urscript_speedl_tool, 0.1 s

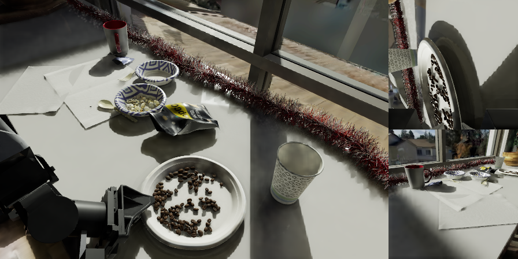R -82 455 278, 85 49 20, -48 87 -13, 24. Camera 476, 2 67 74, 100 -3 0

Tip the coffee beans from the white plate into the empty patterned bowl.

speedl(in_tool([-0.005, -0.002, 0.002, 0.00, 0.00, 0.00]), a=5)
rq_move(166)
